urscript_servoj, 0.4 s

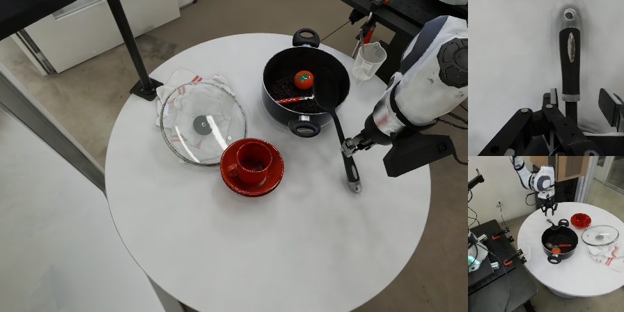R joints 23 44 -9 -112 0 151 129, 562 124 115, -5 -13 -99, 93 -37 0, 47. Camera 1010 170 758, -30 -33 -90, -73 68 -1
servoj([0.4048, 0.7707, -0.1534, -1.9617, 0.0003, 2.6330, 2.2485])
rq_move(118)

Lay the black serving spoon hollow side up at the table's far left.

servoj([0.4027, 0.7916, -0.1527, -1.9543, -0.0016, 2.6486, 2.2449])
rq_move(116)
